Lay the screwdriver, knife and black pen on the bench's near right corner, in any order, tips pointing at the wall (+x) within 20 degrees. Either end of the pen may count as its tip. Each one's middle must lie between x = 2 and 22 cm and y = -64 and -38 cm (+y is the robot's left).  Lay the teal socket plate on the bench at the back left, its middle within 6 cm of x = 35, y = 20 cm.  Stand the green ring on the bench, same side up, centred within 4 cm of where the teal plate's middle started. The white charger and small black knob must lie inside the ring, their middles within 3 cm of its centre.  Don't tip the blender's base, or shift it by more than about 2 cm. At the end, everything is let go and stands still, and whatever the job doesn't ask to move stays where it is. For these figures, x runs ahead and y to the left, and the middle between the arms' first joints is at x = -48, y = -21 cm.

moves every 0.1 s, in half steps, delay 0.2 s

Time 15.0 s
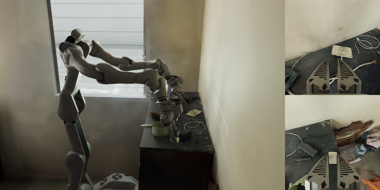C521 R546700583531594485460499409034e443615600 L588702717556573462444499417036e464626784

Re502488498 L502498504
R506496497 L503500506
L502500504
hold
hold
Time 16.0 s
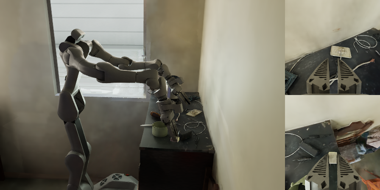C521 R546700583532594486460500409034e443613599 L588701717557573461443500418036e464626784

L498496500499488506500
L491496493495482513500
L489494489494476515500
L489490489496472515500
L484494484496472515500
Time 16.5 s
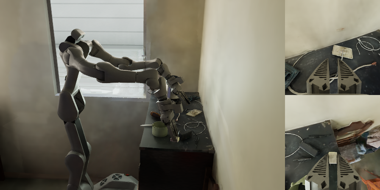C521 R546700583532594486460500409034e443613599 L589700719557575468455496411036e464627781

L481500478494470515500
L481502476492470515500
L480506470492470515500
L480508470493470513500
L482508464493470511500
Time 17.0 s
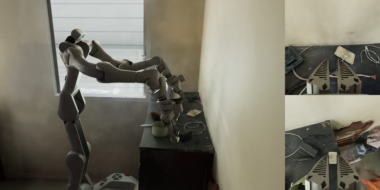C521 R546700583532594486460500409034e443613599 L588699719556581482485489402036e464632769

L484508466493470509500e496514444
L486508469495470509500e494510450
L492506483495468507500
L493502475493468505495
L493502475494468503495
